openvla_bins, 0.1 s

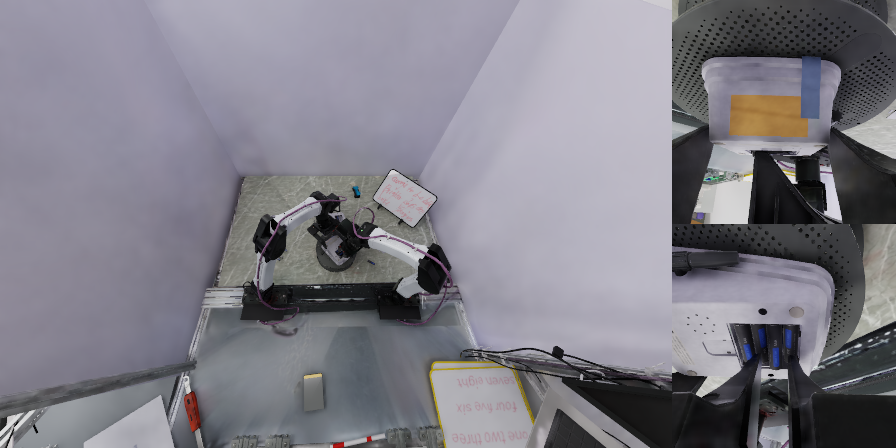R 30 134 910, -17 31 93, 62 77 -14, 18. L -22 77 939, 10 63 77, 75 -56 36, 84. Camera 972, 3 -50 -87

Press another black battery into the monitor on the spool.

128 128 128 127 128 128 47 128 128 128 128 128 128 113
